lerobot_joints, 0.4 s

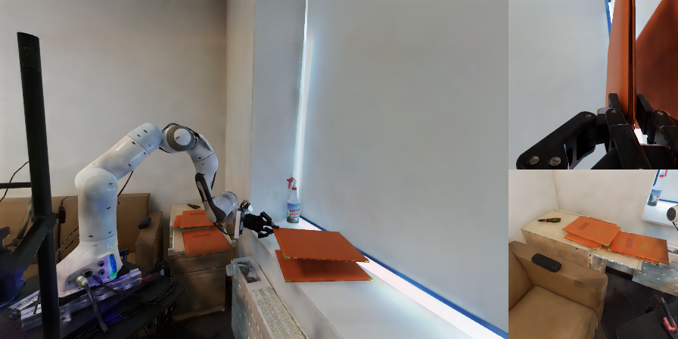R joints -16 45 -8 -108 -107 109 65, 528 -470 156, 2 -100 -9, 0 9 -100, 17. Camera -348 -858 546, 86 50 -11, 51 -86 3
{"j1.pos": -15.9, "j2.pos": 45.4, "j3.pos": -8.2, "j4.pos": -108.0, "j5.pos": -107.0, "j6.pos": 108.7, "j7.pos": 64.6, "grip.pos": 20}

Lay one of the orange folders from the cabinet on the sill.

{"j1.pos": -16.1, "j2.pos": 48.6, "j3.pos": -8.0, "j4.pos": -105.2, "j5.pos": -106.7, "j6.pos": 108.8, "j7.pos": 64.9, "grip.pos": 0}
